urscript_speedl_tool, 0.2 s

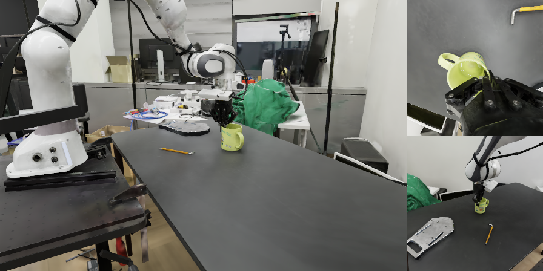R 78 333 1134, -1 100 -1, -84 -1 55, 6. Camera 413, 0 30 95, 100 2 0

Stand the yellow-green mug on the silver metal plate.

speedl(in_tool([-0.002, 0.002, -0.093, 0.00, 0.00, 0.00]), a=5)
rq_move(255)
